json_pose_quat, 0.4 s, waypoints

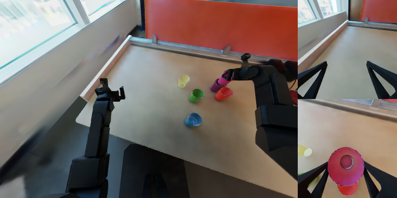R 643 -490 163, 63 1 -78, 2 -100 0, 77. L 552 236 170, 92 2 -38, 2 -100 -1, 99. Base. Camera 217 23 612, 50 1 -86, -1 -100 -2
{"right": {"position": [0.643, -0.490, 0.163], "rotation": [0.003, -0.943, -0.009, -0.332], "gripper": 0.077}, "left": {"position": [0.552, 0.236, 0.170], "rotation": [0.008, -0.832, -0.004, -0.555], "gripper": 0.099}, "base": [0.000, 0.000, 0.000]}

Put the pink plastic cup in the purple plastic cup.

{"right": {"position": [0.642, -0.495, 0.128], "gripper": 0.066}, "left": {"position": [0.553, 0.236, 0.170], "rotation": [0.011, -0.831, -0.003, -0.557]}, "base": [-0.001, 0.000, -0.002]}
